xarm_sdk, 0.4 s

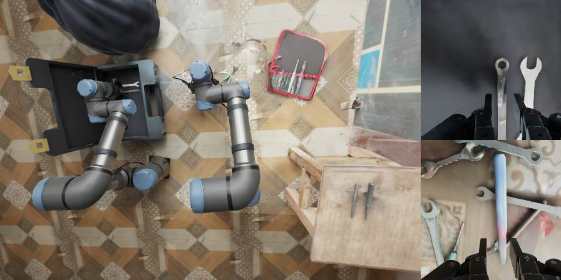R 570 5 80, 0 0 -100, 47 88 0, 26. L 454 500 43, 0 0 -100, 98 20 0, 25. Camera 470 -143 1175, -21 9 -97, 10 -99 -12
right.set_servo_cartesian([569.7, 4.5, 79.9, 179.9, 0.2, 152.0])
right.set_gripper_position(253)
left.set_servo_cartesian([454.5, 500.3, 43.5, -179.9, -0.2, 101.4])
left.set_gripper_position(241)

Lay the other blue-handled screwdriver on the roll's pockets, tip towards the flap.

right.set_servo_cartesian([559.8, 19.9, 66.2, 179.9, 0.2, 154.5])
right.set_gripper_position(251)
left.set_servo_cartesian([454.5, 500.2, 43.7, -179.8, -0.2, 101.4])
left.set_gripper_position(236)
